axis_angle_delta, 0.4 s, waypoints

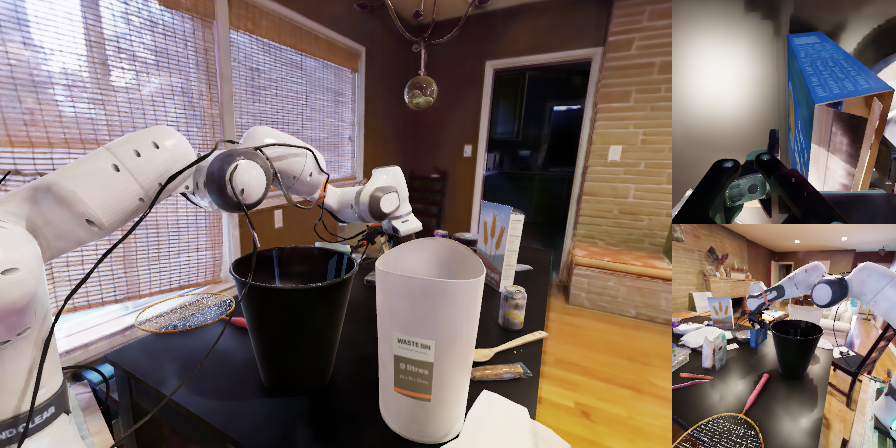R 838 -97 139, 20 -15 -97, 95 26 16, 66. Camera 18 -608 517, 69 69 -21, 71 -71 0

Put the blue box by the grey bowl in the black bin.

position: -0.2 0.1 -0.1; rotation: 0.25 0.97 -0.04 0.5; gripper: 0.7
